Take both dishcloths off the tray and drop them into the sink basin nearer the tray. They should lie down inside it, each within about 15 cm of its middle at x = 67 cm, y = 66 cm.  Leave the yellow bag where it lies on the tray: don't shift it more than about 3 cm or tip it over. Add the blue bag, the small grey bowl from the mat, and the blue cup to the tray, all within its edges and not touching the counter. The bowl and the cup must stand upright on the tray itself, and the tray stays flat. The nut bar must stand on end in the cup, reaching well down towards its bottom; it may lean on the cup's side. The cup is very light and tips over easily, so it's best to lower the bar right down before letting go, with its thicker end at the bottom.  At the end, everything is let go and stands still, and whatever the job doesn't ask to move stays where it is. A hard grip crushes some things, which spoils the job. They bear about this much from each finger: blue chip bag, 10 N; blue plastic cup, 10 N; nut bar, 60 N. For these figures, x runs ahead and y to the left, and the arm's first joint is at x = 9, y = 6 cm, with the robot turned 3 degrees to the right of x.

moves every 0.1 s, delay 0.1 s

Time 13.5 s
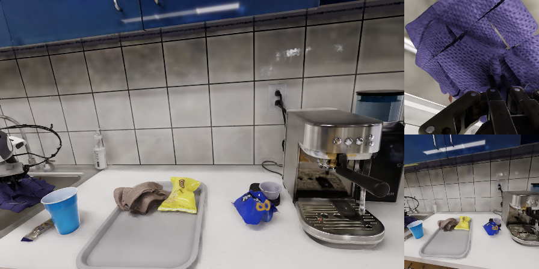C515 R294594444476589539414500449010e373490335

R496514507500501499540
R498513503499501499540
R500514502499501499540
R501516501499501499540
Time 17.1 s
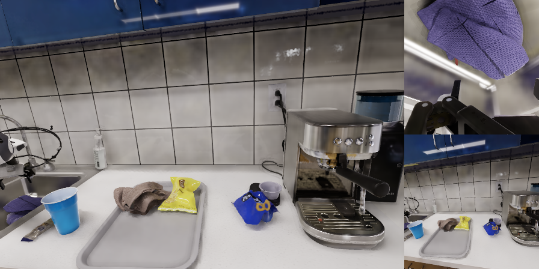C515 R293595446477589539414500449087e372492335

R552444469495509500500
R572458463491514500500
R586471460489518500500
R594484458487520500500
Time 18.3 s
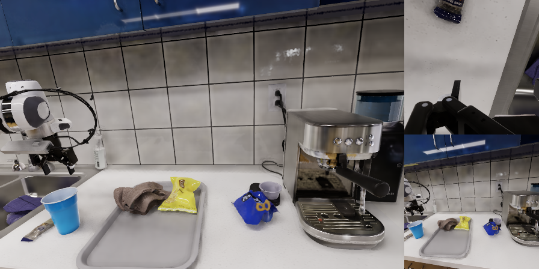C515 R365577421496598518400496503086e398447318

R580487472493520502500
R579487474494519502500
R579487475495519502500
R579486477495519501500
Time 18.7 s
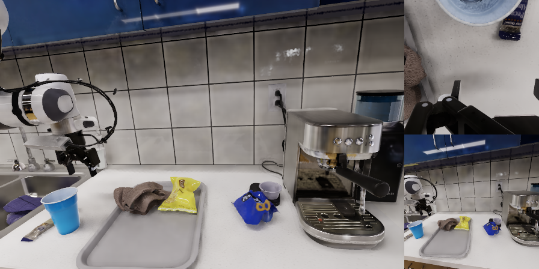C515 R393575411499599510403497525086e407441312

R579486479496519501500
R579486481496519501500
R579486482496519501500
R572487485497517501500
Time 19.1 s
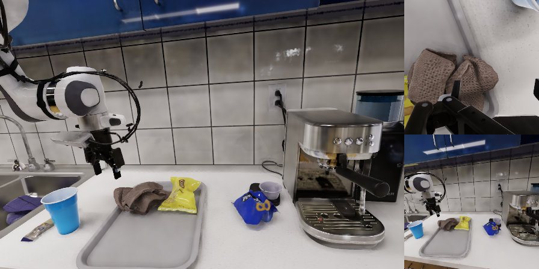C515 R420574401501600503411499545086e415437306

R565487489498516501500
R546488496499511501500
R531489503500508500500
R514491509501503500500
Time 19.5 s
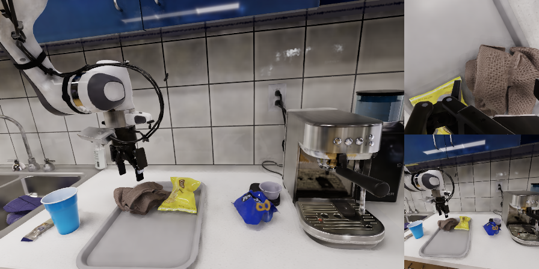C515 R441572393500600499419501559086e420435303

R505492513
R500493514
R500492515
R500492515
R500492515
R500493515
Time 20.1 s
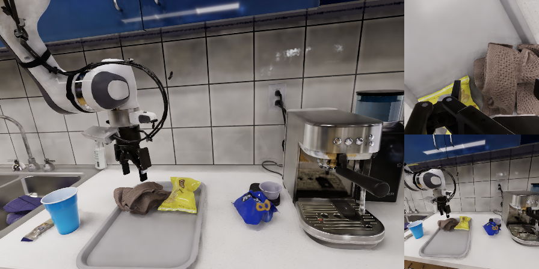C515 R443572393500600498421501561086e421435302

R500494513
R500497509
R501500504
R502503502
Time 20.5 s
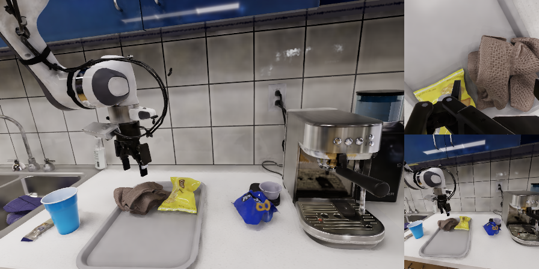C515 R443569396500600500420500560086e421435302

R502504500
R501504500
R501504501
R501503501
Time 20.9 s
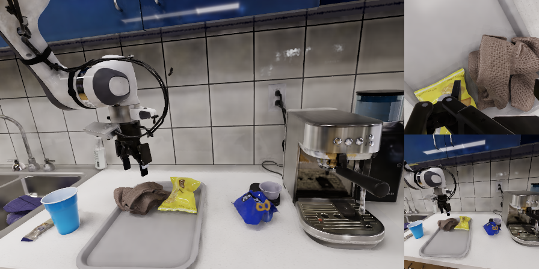C515 R443570396500600500420500560086e421435303

R501502501
hold
hold
hold
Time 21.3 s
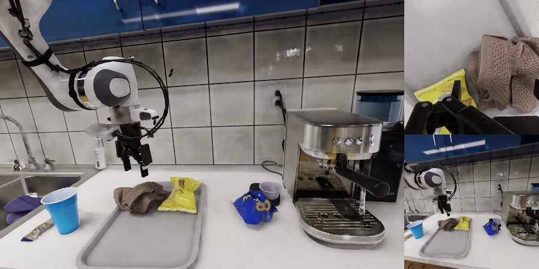C515 R443570396500600499420501560086e421435303

hold
R498504498500501500494
R496508497500501500494
R492520492
R489530488501502500500
R489537488
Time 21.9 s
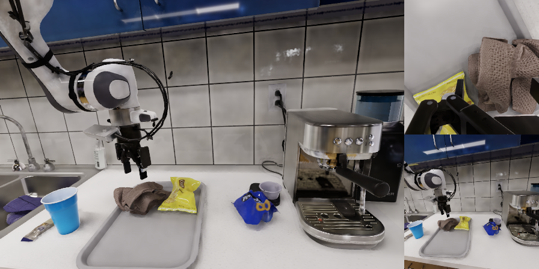C515 R442573395500600499421501561080e420436305

R491539488
R495538492
R498536495
R501535497
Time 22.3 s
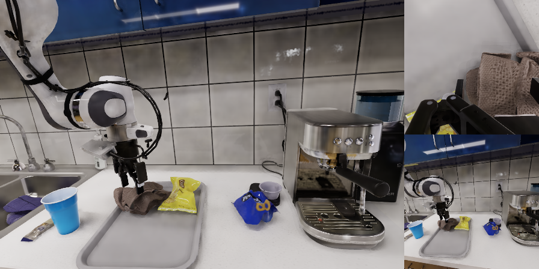C515 R439584393500600498422501563080e419439310

R502535498
R503530498
R503524499
R503518498
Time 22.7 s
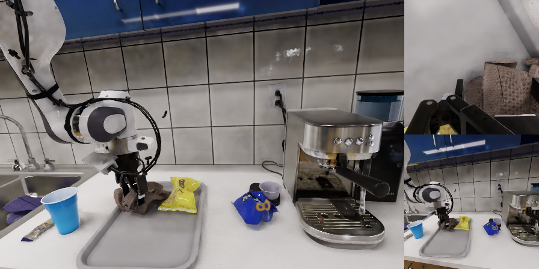C515 R439592393499600499423500564080e418442316

R503517497
R503516497500499499460
R503516497500499499460
R504516496499498498460
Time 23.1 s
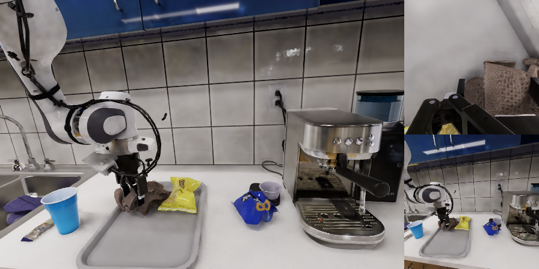C515 R438592393499600501423498564072e419442316

R506518492498498498460
R507519490498498498460
R507519490498498498460
R506519489498498498460
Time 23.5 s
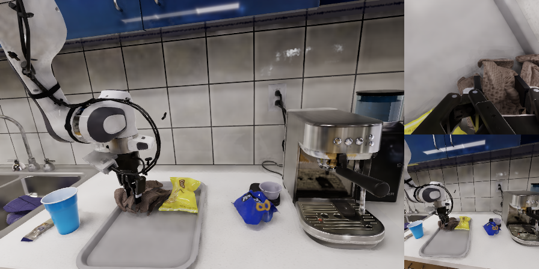C515 R438591395498600502423498564042e419442316

R505520489498498498460
R505520489498498498460
R505520489498498498490
R505520489498498498490
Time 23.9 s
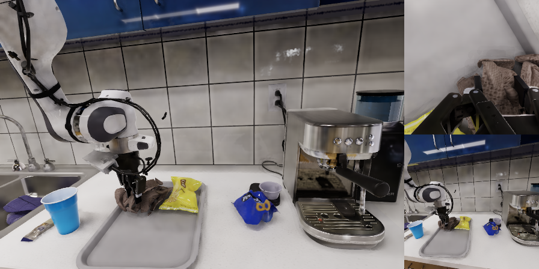C515 R438591395498600502423498564041e419442316

R504520489498498498490
R504520489498498498490
R504520489498498498490
R504520488498498498490
R504520488498498498490
R504520488498498498490
R504520488497498498490
R504520488497498498490
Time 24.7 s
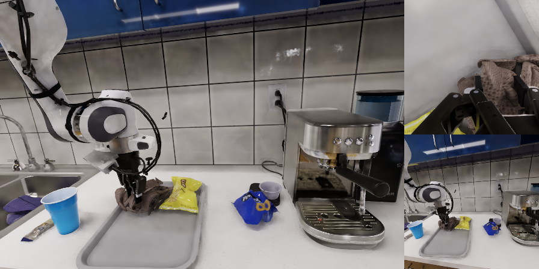C515 R439591395498600502423498564040e419442316

R504520488497498498490
R504520488497498498490
R504520488497498498490
R504520488497498498490
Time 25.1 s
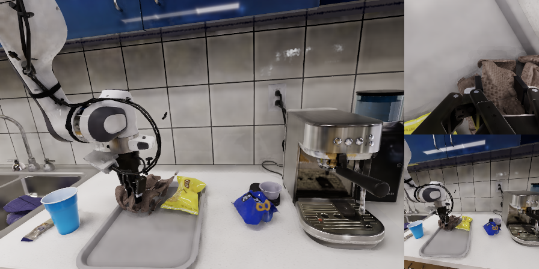C515 R439591395498600502423498564040e419442316

R504520488497497498490
R503520488497497498490
R503515490497497498490
R502510492497497498490
